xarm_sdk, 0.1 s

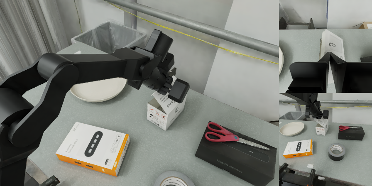R 550 -34 152, 67 -4 -75, -5 -100 1, 0. Camera 110 -232 581, 60 40 -70, 56 -83 0
arm.set_servo_cartesian([550.0, -34.0, 151.8, 179.6, -41.8, -2.7])
arm.set_gripper_position(0)

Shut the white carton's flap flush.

arm.set_servo_cartesian([550.8, -25.2, 139.8, 179.9, -41.7, -3.2])
